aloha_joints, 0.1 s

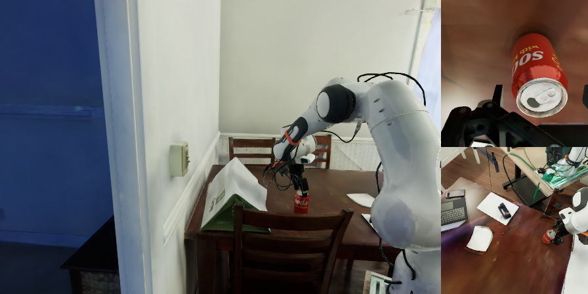R joints -47 40 -4 -92 -15 130 100, 566 402 121, 15 -20 -97, 75 66 -2, 88. Camera -563 112 611, 80 55 -23, 57 -82 2
[-0.818, 0.695, -0.074, -1.599, -0.263, 2.264, 1.740, 0.99]

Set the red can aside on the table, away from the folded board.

[-0.832, 0.715, -0.072, -1.630, -0.272, 2.343, 1.716, 1.00]
